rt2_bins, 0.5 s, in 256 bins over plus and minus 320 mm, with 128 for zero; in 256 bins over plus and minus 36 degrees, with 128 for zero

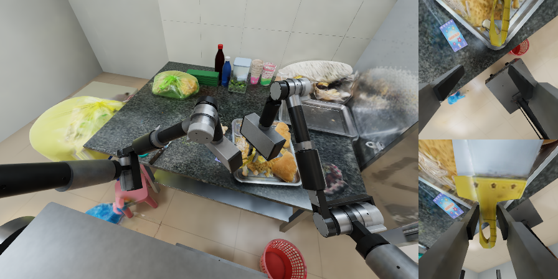R 555 -32 114, -3 4 -100, -68 -73 -1, 23. L 478 61 141, 18 -17 -97, -60 -80 3, 61. Base. Head 16 50. Camera 141 20 658, 63 19 -75, 28 -96 0

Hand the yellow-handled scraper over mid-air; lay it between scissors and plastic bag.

0 128 128 128 128 128 128 255 135 118 126 126 123 116 69 128 128 128 128 128
